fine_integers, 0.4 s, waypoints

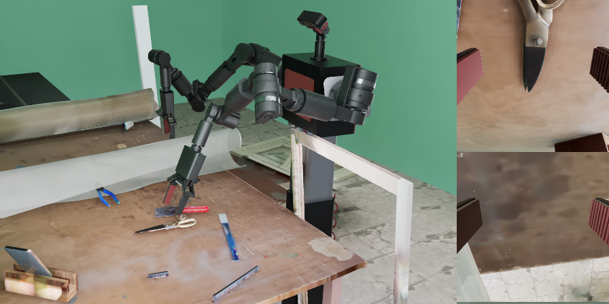R 428 -439 108, -4 -1 -100, 2 -100 1, 86. L 587 211 68, 44 8 -90, -18 98 0, 86. Camera 940 1736 842, -32 -88 -34, -94 34 0
42832,-43867,10757,31266,312,-582,8560,58651,21063,6791,-2468,26722,622,8560

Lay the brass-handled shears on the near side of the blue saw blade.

42729,-43735,10567,31267,318,-624,8560,58647,21465,5949,-2548,26796,650,6006
